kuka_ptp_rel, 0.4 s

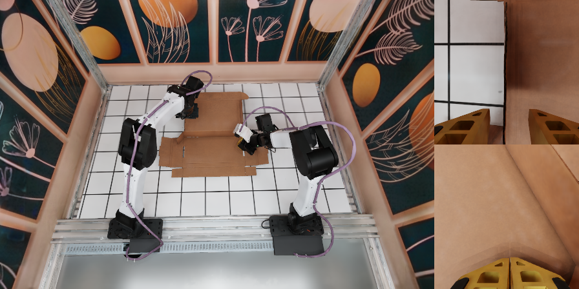R joints 18 109 52 -2 -30 -41, 364 -114 15, 29 59 -75, 90 -43 1, 0. L joints -26 126 109 -56 -17 -24, 469 127 107, 39 13 -91, 2 -99 -13, 29. Camera -167 2 965, 49 -1 -87, -2 -100 0

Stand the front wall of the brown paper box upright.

R: PTP_REL {A1 -0.01, A2 0.00, A3 0.01, A4 0.06, A5 -0.03, A6 -0.01}
L: PTP_REL {A1 -2.86, A2 -7.50, A3 -8.42, A4 0.62, A5 2.09, A6 15.96}
L: GRIP(33.8)
